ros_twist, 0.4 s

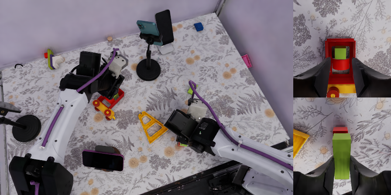R 212 -179 56, 32 -19 -93, -50 -87 0, 25. L 475 35 88, 31 -47 -83, -84 -54 0, 36. Camera 149 -6 782, 33 -10 -94, -30 -95 0

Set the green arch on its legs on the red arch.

right_twist: {linear: {x: -0.003, y: -0.001, z: -0.009}, angular: {x: 0.00, y: -0.01, z: 0.00}}
right_gripper: {position: 0.000}
left_twist: {linear: {x: 0.000, y: 0.000, z: 0.000}, angular: {x: 0.00, y: 0.00, z: 0.00}}
left_gripper: {position: 0.035}
